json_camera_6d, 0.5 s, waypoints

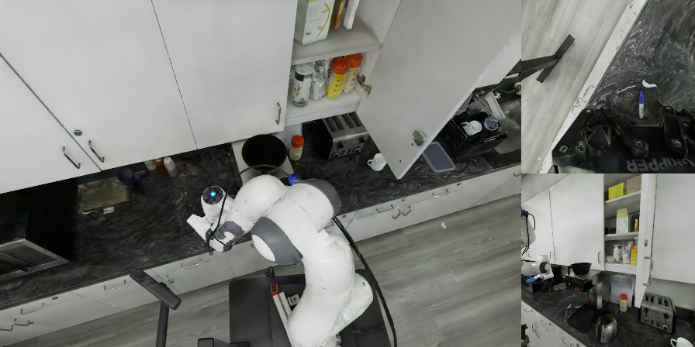R -181 229 1212, -7 46 88, -72 -64 27, 60. Camera 1412, 0 -55 -84
{"arm": {"position": [-0.181, 0.229, 1.212], "rotation": [-0.693, 0.614, -0.378, -0.718, -0.641, 0.273], "gripper": 0.060}}

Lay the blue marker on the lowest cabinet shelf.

{"arm": {"position": [-0.206, 0.166, 1.460], "rotation": [-0.539, 0.838, -0.077, -0.790, -0.473, 0.389], "gripper": 0.059}}
